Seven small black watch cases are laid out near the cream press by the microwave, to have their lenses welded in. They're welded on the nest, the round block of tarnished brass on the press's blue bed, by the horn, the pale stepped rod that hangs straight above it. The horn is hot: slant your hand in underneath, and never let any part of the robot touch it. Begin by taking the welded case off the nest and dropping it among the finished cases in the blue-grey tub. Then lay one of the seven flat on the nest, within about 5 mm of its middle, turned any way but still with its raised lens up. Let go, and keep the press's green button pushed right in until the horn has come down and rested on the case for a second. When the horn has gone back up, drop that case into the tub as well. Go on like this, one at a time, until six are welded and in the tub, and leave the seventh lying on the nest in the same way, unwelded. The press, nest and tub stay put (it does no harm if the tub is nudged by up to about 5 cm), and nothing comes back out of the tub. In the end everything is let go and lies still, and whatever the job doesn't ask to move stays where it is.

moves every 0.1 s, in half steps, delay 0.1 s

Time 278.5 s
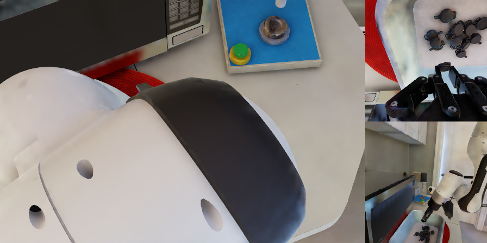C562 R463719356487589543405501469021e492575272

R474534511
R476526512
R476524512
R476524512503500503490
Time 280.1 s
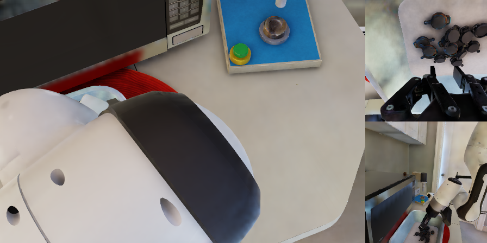C562 R459727356485589544405501468037e488582274

hold
hold
hold
hold
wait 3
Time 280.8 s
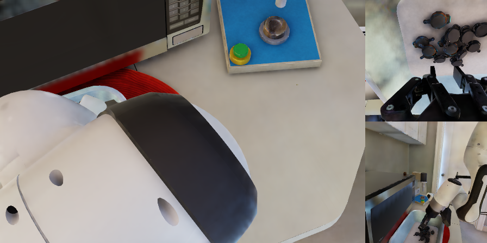C562 R458727356485588544405500467037e487583275

hold
hold
hold
hold
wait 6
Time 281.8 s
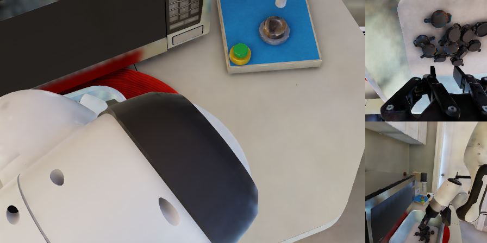C562 R458727356485588545406501467037e487583275

hold
R502500496
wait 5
R509490495502504501509
R518478492502510501509
R537456485504520502507
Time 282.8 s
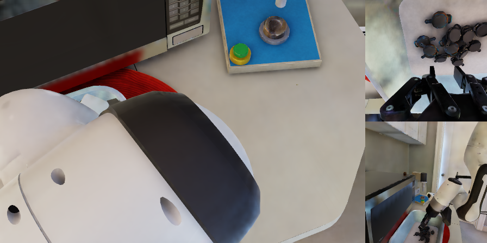C562 R460726356486588545405501468046e487581273

R550436479507530503500
R565418468509540504500
R575408460509546504500
R582416454509548504500
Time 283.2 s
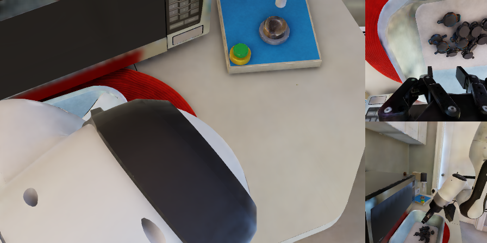C562 R468719355492587549402502481046e486576268

R583430452509548504500
R574446457509542504500
R575464460509540504500
R577474465509540504500
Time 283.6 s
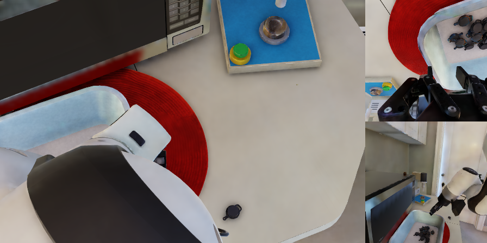C562 R481710348504585553400503502046e483569257

R575480470511538505500
R576488473512540503500
R575496475514540504500
R567502480514538504500
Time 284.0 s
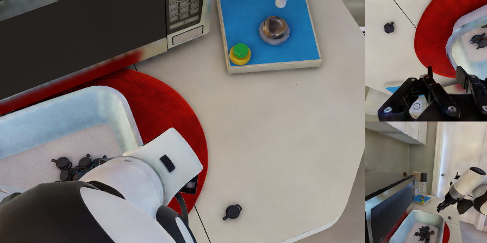C562 R497708341516584552403503524046e480568252

R565518484514538502500
R567530491518538499500
R560536497519536497500
R555550499519536497500
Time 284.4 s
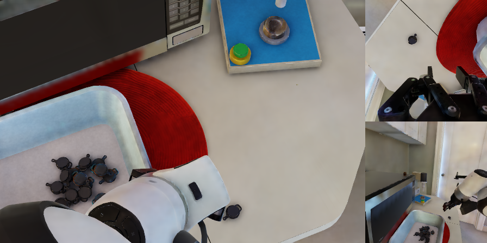C562 R507711335524583550408503540046e477571250

R545556501519532497500
R536558506516530498500
R518546518516522498500
R510540524515518500500e453580487
